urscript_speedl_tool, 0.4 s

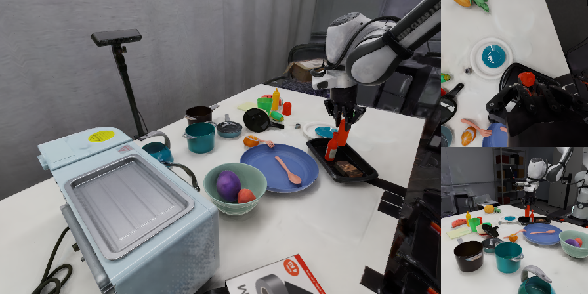R 415 372 711, 30 94 13, 49 -4 -87, 32. Camera 492, -1 54 84, 100 2 0

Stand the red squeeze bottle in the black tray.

speedl(in_tool([-0.013, 0.000, 0.029, 0.01, 0.00, 0.01]), a=5)
rq_move(255)
